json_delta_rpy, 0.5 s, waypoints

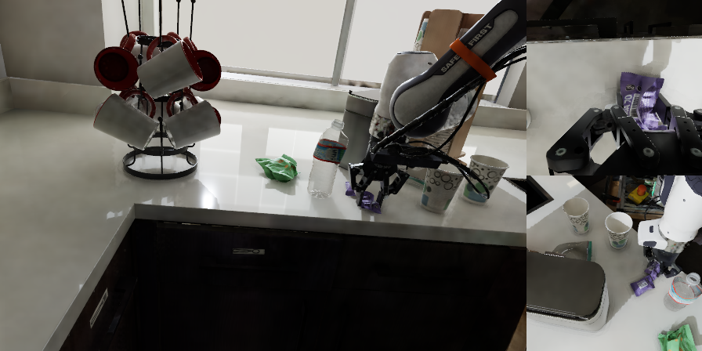R 456 -78 11, 4 -4 -100, 71 70 0, 45. Camera 150 646 385, 61 -67 -41, -70 -70 11

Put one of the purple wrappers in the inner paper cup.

{"arm": {"position": {"x": -15.8, "y": -27.0, "z": 103.7}, "rotation": {"roll": -7.8, "pitch": -2.6, "yaw": -8.1}}}
